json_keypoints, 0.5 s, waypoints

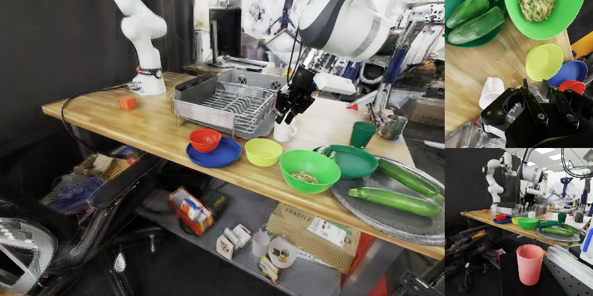R 649 61 131, 19 22 -96, 0 97 23, 36. Camera 191 520 412, 75 -40 -53, -45 -89 3
{"arm": {"points": [626.0, 33.9, 245.9, 649.1, 33.4, 124.9, 649.1, 88.1, 137.6]}}

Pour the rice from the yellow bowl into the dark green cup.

{"arm": {"points": [611.4, 32.8, 260.4, 633.3, 31.2, 139.2, 633.4, 85.4, 151.3]}}
